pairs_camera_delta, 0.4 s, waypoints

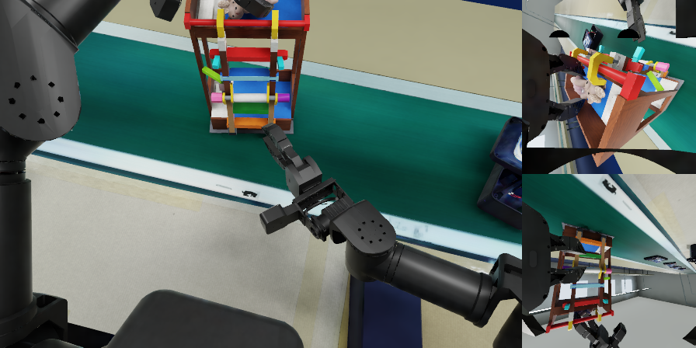R 20 -92 810, -47 -69 55, -10 -57 -81, 33. L 0 -352 709, 65 2 76, -40 -84 36, 58. Camera 881, 0 -39 -92

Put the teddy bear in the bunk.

R: position x=+0 y=+0 z=+0 grip=+1 | L: position x=-5 y=-5 z=-19 rotation rx=+0.0 ry=+0.1 rz=+0.1 grip=+10
